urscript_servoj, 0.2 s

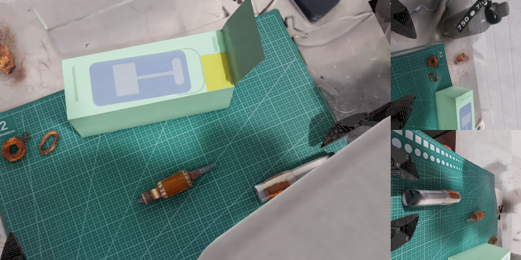R joints 29 -48 -1 -99 -13 -22 75, 201 -210 34, -6 86 -50, 100 7 0, 59. L joints 57 8 49 -160 27 48 -33, 266 341 184, 78 -21 -59, -27 -96 -1, 92. Camera 152 64 826, 23 -8 -97, -33 -94 0
servoj([0.5047, -0.8294, -0.0201, -1.7257, -0.2192, -0.3879, 1.3098]) # right
rq_move(92) # right
servoj([0.9935, 0.1323, 0.8570, -2.7976, 0.4715, 0.8363, -0.5793]) # left
rq_move(0) # left

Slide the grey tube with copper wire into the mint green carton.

servoj([0.4876, -0.8140, 0.0002, -1.7119, -0.2027, -0.3911, 1.3021]) # right
rq_move(90) # right
